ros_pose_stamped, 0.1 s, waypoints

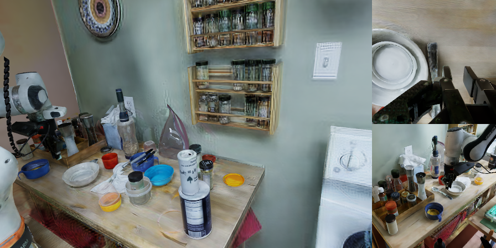R 313 340 113, 3 1 -100, -3 100 1, 22. Camera -70 -600 526, 77 53 -36, 54 -84 -9
pose: {position: {x: 0.3125, y: 0.3395, z: 0.1126}, orientation: {x: -0.013, y: 1.000, z: 0.007, w: 0.015}}
gripper: {position: 0.0222}

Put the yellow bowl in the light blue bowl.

pose: {position: {x: 0.2927, y: 0.4157, z: 0.1033}, orientation: {x: -0.007, y: 1.000, z: 0.004, w: 0.001}}
gripper: {position: 0.0224}
